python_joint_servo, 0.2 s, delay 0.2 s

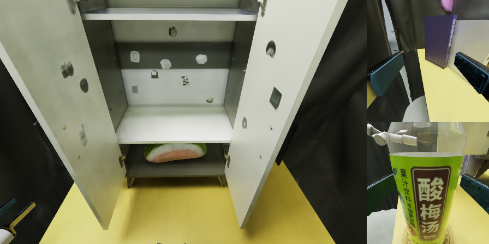R joints -93 81 42 -82 -60 -28 59, 244 87 118, 30 95 -5, 95 -30 0, 94. L joints -45 -56 84 -103 -10 -25 -20, 406 582 199, 97 -20 -14, -21 -98 1, 74. Torso joints 283. Base. Camera 56 -1 812, 81 -2 -58, -2 -100 0
right.servo_j([-1.631, 1.418, 0.733, -1.432, -1.050, -0.494, 1.031])
right.gripper.move(0.094)
left.servo_j([-0.780, -0.981, 1.458, -1.801, -0.173, -0.431, -0.354])
left.gripper.move(0.074)
torso.move(0.283)
base.move(0.000, 0.000, 0.000)

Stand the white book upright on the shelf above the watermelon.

right.servo_j([-1.636, 1.394, 0.732, -1.472, -1.048, -0.489, 1.042])
right.gripper.move(0.093)
left.gripper.move(0.075)
